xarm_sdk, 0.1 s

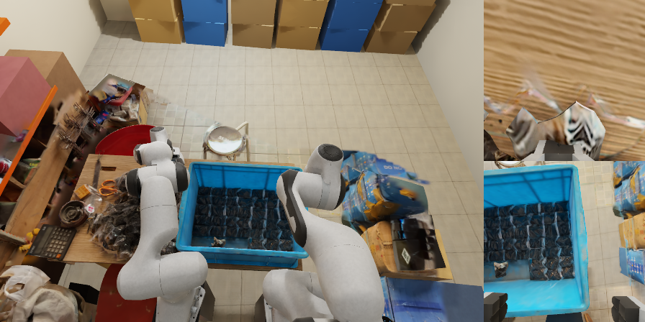R 323 -217 480, 0 2 -100, -5 -100 -2, 78. L 604 451 29, -31 -7 -95, 27 -96 -2, 0. Camera -123 -11 1382, 53 3 -85, 11 -99 3
right.set_servo_cartesian([323.5, -216.6, 479.5, -178.8, 0.3, -2.8])
right.set_gripper_position(850)
left.set_servo_cartesian([603.9, 450.9, 28.8, -178.8, 18.4, 16.2])
left.set_gripper_position(0)

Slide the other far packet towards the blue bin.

left.set_servo_cartesian([592.9, 413.1, 16.8, -179.9, 18.4, 16.1])
